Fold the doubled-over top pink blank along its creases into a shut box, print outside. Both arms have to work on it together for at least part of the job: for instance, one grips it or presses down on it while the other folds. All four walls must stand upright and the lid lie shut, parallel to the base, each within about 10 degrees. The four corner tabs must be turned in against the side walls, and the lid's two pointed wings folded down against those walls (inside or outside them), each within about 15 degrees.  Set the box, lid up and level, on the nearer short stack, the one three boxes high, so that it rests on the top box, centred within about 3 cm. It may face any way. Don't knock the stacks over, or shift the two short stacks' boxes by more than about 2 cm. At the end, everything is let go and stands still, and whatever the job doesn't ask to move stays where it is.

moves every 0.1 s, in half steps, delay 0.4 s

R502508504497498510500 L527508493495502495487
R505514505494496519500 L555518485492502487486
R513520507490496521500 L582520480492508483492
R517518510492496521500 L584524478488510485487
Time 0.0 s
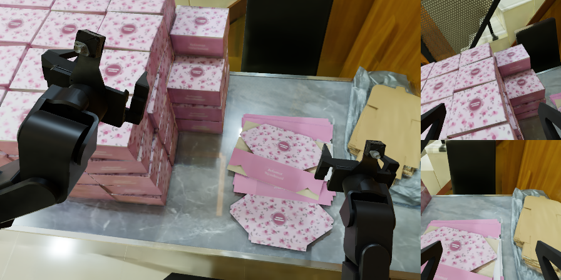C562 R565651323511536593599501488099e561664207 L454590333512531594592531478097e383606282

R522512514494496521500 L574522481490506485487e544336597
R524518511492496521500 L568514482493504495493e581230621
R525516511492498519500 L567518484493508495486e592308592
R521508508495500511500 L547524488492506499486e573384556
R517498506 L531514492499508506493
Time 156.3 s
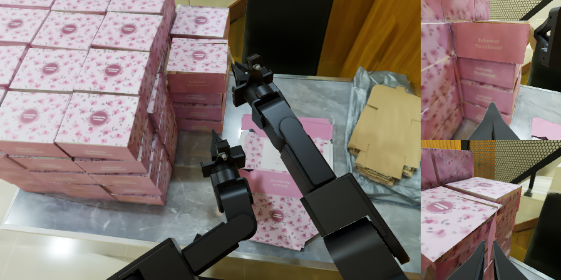C562 R504644380454507589589498546009e566639272 L490659339474502597597500526000e446660254

R531498504 L504518467
R533500504 L503512473
R530498502 L503508477500500498500
R533500504500504498491 L507508475500502496500
R535502508502504500491 L505510473498504496500
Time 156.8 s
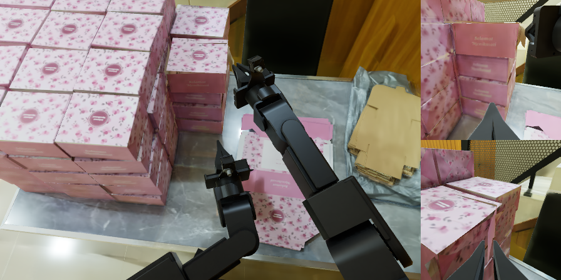C562 R505644379454507589589497546009e568640271 L493660332478499598598501522000e446662249

R537500510 L505510475
R533500510 L502506482
R531500508500506498500 L500506486
R529500509 L499506488
R527498509 L499506488
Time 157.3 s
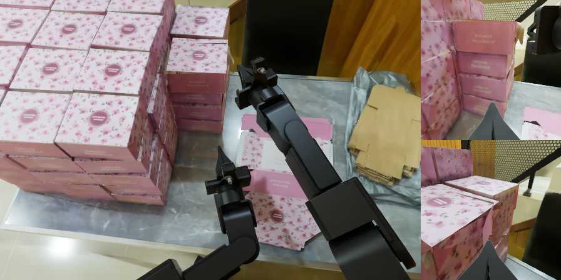C562 R507644379454506589589497546000e569640270 L494661330479499598598500521000e446663246

R527498509 L499506490
R527498509 L499504494
R523498507
R513498505
R504498502
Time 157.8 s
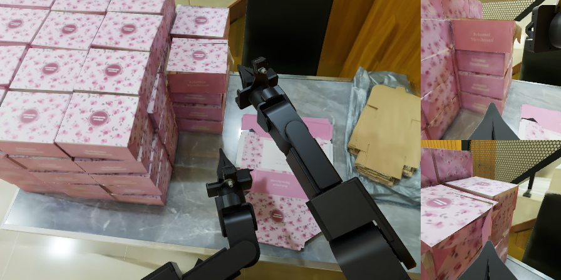C562 R507645379454506589589497546000e569640270 L495661328480499598598500520000e446663245

hold
hold
R497502504496496502500
R491506509492492503500
R486510514494490501500
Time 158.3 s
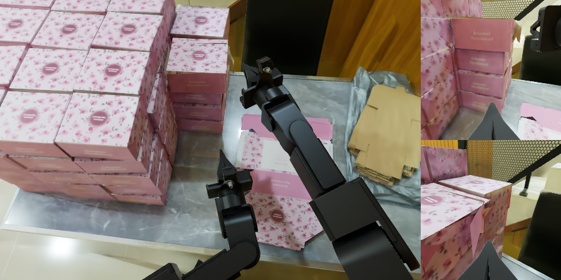C562 R510645380455507589589497545000e570639270 L495661328480500598598499520000e446663245

R480502518498488498500
R472502515498488498500
R469506512498490500500
R466504504500492502500
R464500500500494502500
R464496498500494500500
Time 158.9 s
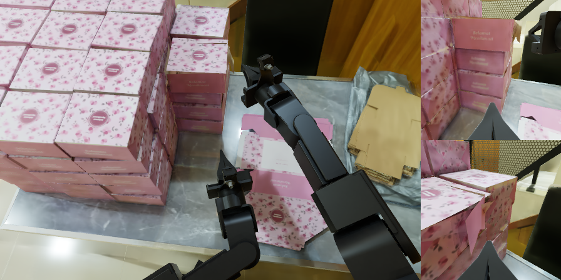C562 R510648382450511586586498551000e570637273 L495661328480500598598499520000e446663245

R466492500
R466488500
R466490500
R466492500
R468492500
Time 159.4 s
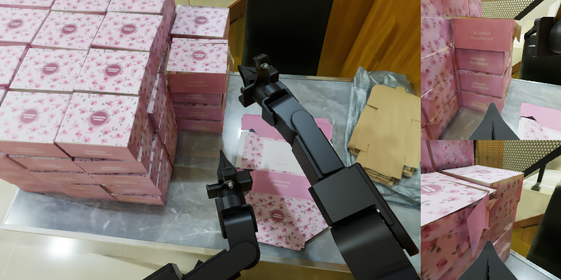C562 R507650383447512584585499553000e569635275 L495661328480500598598499520000e446663245

R474490499
R478492499
R478490499
R478490499
R478492499
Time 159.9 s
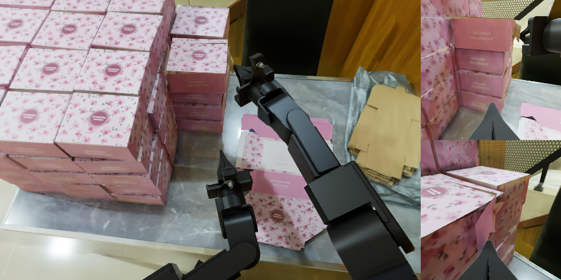C562 R505650383447511584584499554000e567635276 L495661328480500598598499520000e446663245

R482492498
R490496499
hold
hold
hold
hold
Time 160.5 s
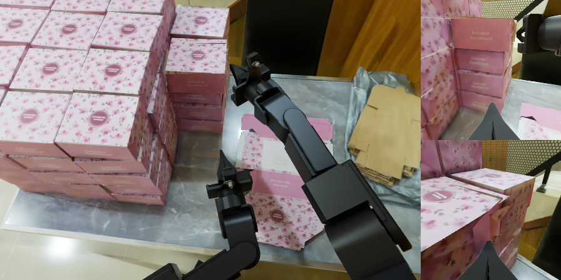C562 R502649383445511583584499555000e566635276 L495661328480500598598499520000e446663245

hold
R496500500
R494500501
R492500501
R492500501
R496502500
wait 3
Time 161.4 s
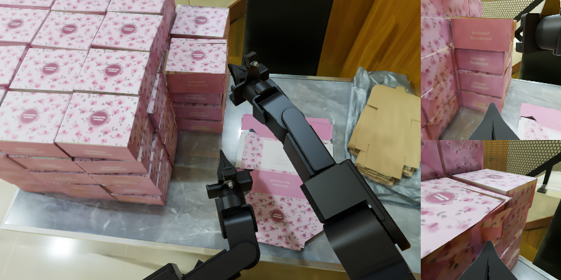C562 R501648383445511583583499555000e566635276 L495661328480500598598499520000e446663245

R508500497
R513500494
R529496487
R546498478500498500500
R566492464500496502500
R579498454496498502500
R576494449500496502520
R563486452502494502520
R550484462500496502516
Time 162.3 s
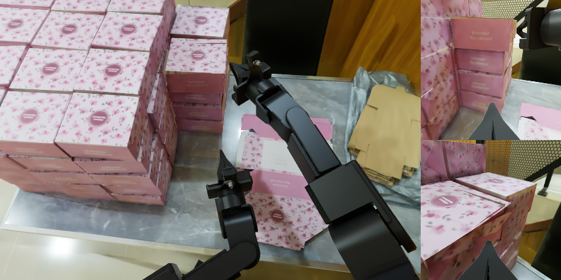C562 R507646379443511581582498558000e572635273 L495661328480500598598499520000e446663245

R542488467500498502523
R535492470500498502521
R533496472498498502512
R532498478
R530498480
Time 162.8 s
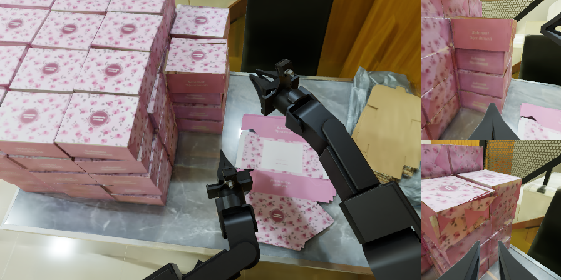C562 R518644371439511579579498561032e583637265 L495661328480500598598499520000e446663245

R522500485
R520502485498500502521
R522500485498498502521
R526500483498498500512
R528502485
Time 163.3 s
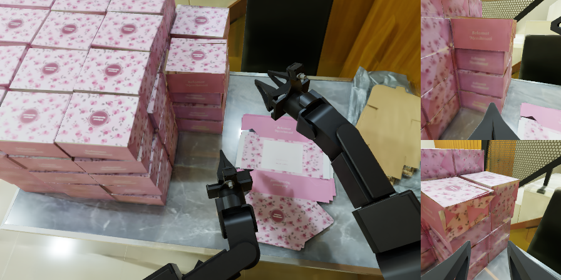C562 R521643368439511578579498562038e587637262 L495661328480500598598499520000e446663245

R523502487
R515502490
R513504492
R513504492
R513504492
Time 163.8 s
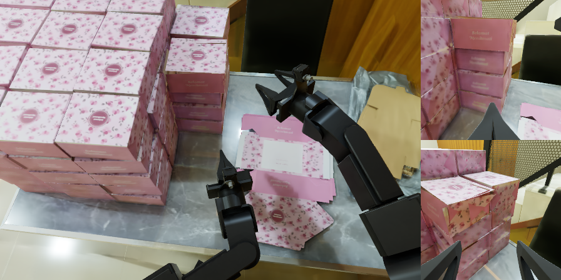C562 R523642366437511577577498563058e589636261 L495661328480500598598499520000e446663245

R513504492
R511504495
R508500499
R502498500
hold
hold
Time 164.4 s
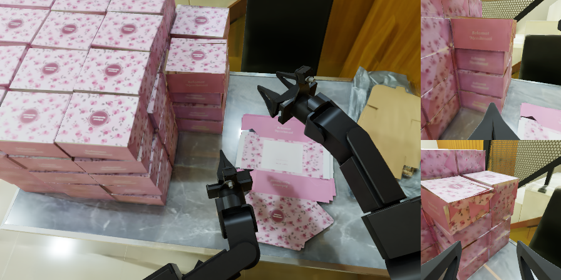C562 R525642365437511577578499563058e590637260 L495661328480500598598499520000e446663245

R500500500502500500540 L500500500500500500540
R500500500500500500540 L500500500500500500540
R500502500500500500528 L500500500500500500540
R500500500500500500508 L500500500500500500540
L500500500500500500540
L500500500500500500540
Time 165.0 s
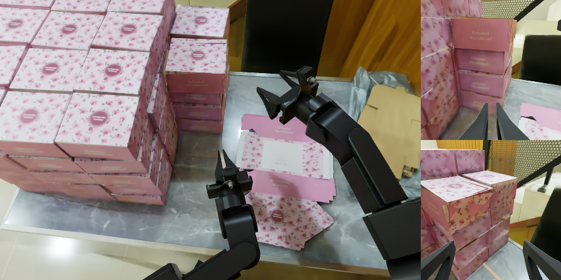C562 R525642365437511577578499563091e590637259 L495661328480500598598499520029e446663245

L500500500500500500527
L500500500500500500513
hold
hold
hold
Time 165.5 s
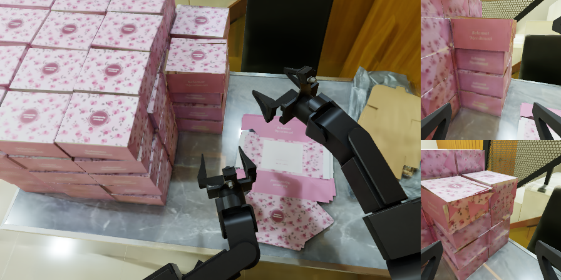C562 R525642365437511577578499563098e590637259 L495661328480500598598499520096e446663245

hold
hold
hold
hold
hold
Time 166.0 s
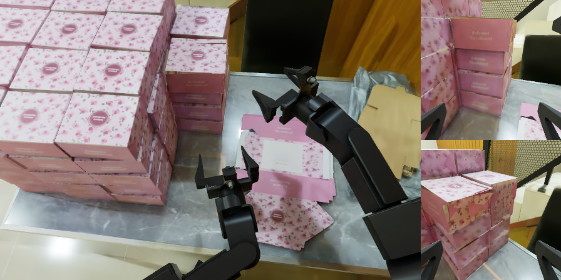C562 R525642365437511577578499563098e590637259 L495661328480500598598499520099e446663245

hold
hold
hold
hold
hold
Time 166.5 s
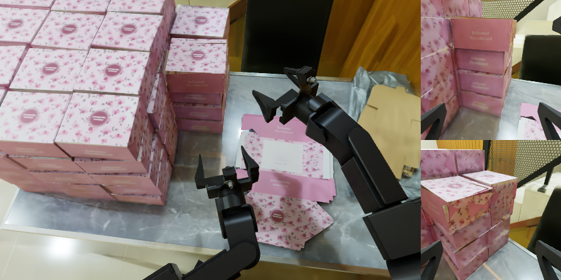C562 R525642365437511577578499563098e590637259 L495661328480500598598499520099e446663245

hold
hold
hold
hold
hold
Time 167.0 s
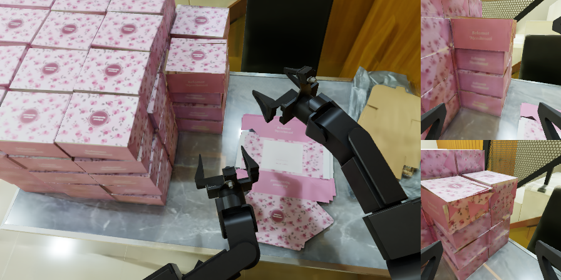C562 R525642365437511577578499563098e590637259 L495661328480500598598499520099e446663245

done
